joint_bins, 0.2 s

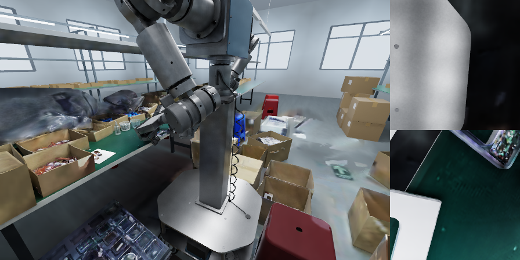R joints 118 -106 -40 12 -67 -58 -25, 362 -13 20, 6 0 -100, -97 25 -6, 66, tips -105 -37 152, -142 -110 148, -114 -125 150, -52 -80 42, -35 -101 42. L joints -61 -98 -60 75 -54 32 -133, 270 102 33, -31 -34 -89, 68 58 -46, 77, tips -107 42 150, -138 121 147, -115 140 149, -46 83 40, -29 104 39. Camera -275 735 401, 45 -81 -37, -88 -48 0

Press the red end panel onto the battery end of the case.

128 128 128 128 128 128 128 97 128 128 128 128 128 128 128 128 128 128 128 128 128 128 128 128 126 128 127 130 130 130 114 128 128 128 128 128 128 128 128 128 128 128 128 128 128 128
